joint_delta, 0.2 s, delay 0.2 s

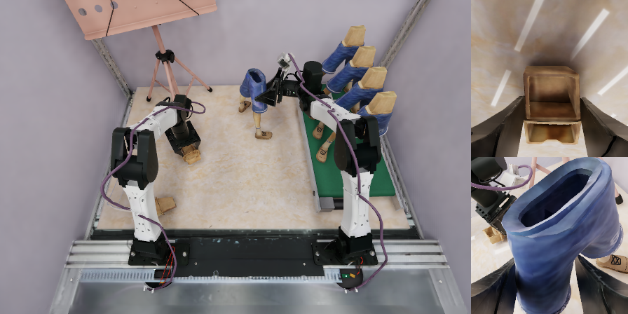R joints 11 130 101 23 -65 10, 530 -45 200, 24 97 -3, 93 -24 -28, 59. L joints -9 120 91 -53 -5 -38, 394 240 30, 14 7 -99, 49 -87 0, 56. Camera -117 19 860, 50 3 -87, 0 -100 -4

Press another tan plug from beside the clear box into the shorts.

R500500500500500500459 L499490515464499501459
